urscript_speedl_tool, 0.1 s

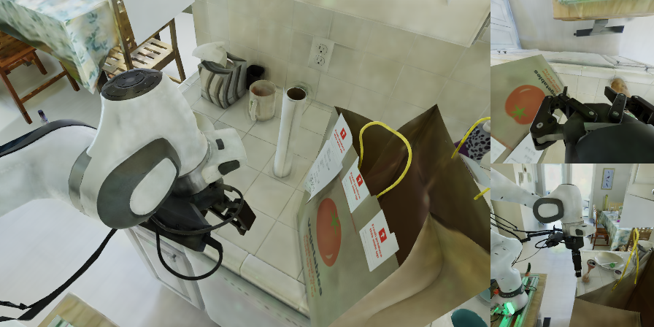R -38 564 306, 26 97 2, -85 22 47, 88. Camera 762, 0 78 62, 100 0 0

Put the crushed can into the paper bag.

speedl(in_tool([-0.048, 0.066, -0.019, 0.04, 0.00, 0.65]), a=5)
rq_move(0)
